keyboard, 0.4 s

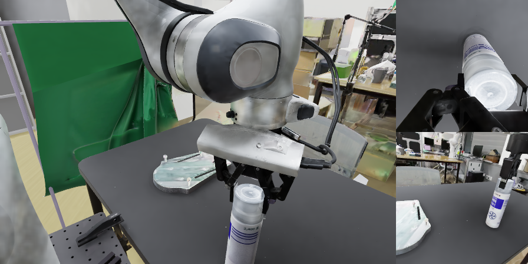R 96 314 342, 2 100 0, -87 1 49, 59. Camera 506, 0 44 90, 100 0 0

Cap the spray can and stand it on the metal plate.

> r36 x40
